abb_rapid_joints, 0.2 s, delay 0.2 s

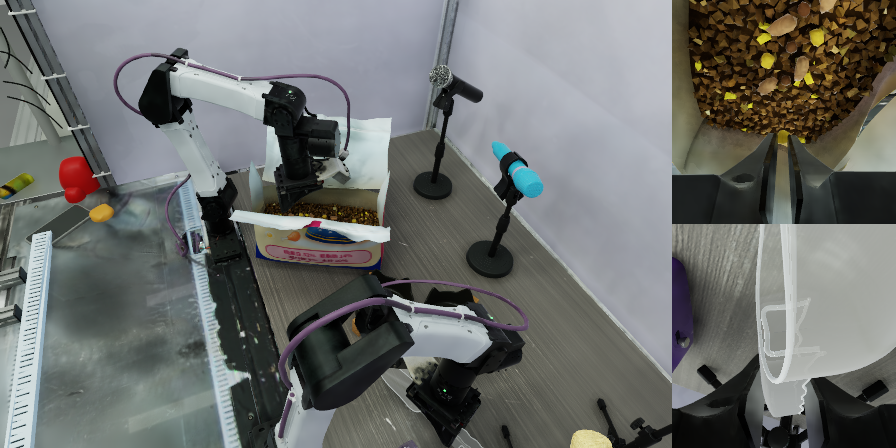R joints 1 102 65 -62 4 -114, 285 -335 44, -16 -6 -99, 88 44 -17, 28. L joints -32 75 64 -75 -2 -25, 155 198 150, 6 0 -100, -12 -99 -1, 7. Camera 8 -529 843, 24 65 -72, 94 -34 0
T_ROB_R: MoveAbsJ [1.5,102.3,65.0,-62.0,3.5,-114.2], vmax, fine, tool0;
T_ROB_R: g_MoveTo 28.0;
T_ROB_L: MoveAbsJ [-31.8,75.1,64.0,-75.4,-2.3,-24.9], vmax, fine, tool0;
T_ROB_L: g_MoveTo 6.5;

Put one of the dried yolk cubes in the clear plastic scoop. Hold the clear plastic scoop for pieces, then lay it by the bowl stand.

T_ROB_R: MoveAbsJ [1.5,100.7,67.2,-64.6,3.6,-114.2], vmax, fine, tool0;
T_ROB_R: g_MoveTo 0.0;
T_ROB_L: MoveAbsJ [-31.8,74.9,64.0,-75.4,-2.4,-24.9], vmax, fine, tool0;
T_ROB_L: g_MoveTo 0.0;
